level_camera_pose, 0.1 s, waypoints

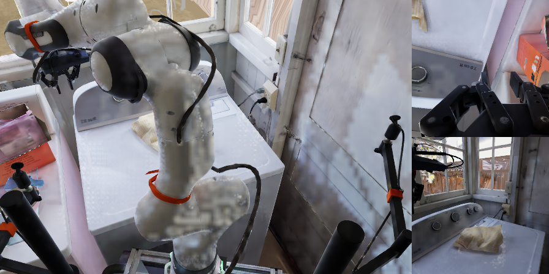R -486 600 885, -11 99 11, -79 -2 -61, 39. Camera 892, 0 68 73, 100 0 0
R378650471489599511421498439039

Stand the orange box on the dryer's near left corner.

R364649470488599511425498434040
